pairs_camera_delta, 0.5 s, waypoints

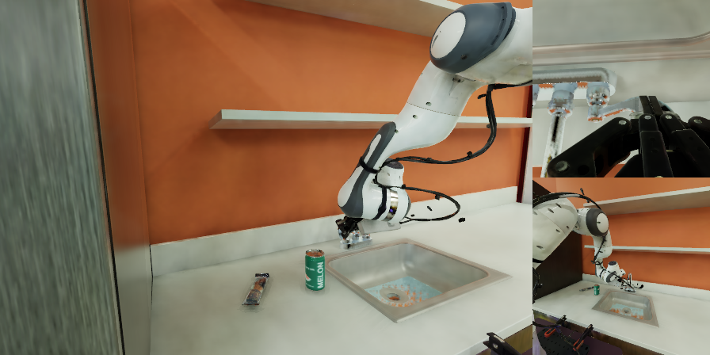R 287 207 939, -16 72 67, -95 8 -31, 0. Camera 415, -3 -99 -13

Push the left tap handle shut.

position x=-30 y=-9 z=+9 rotation rx=-4.0 ry=+1.7 rz=-0.7 grip=-1
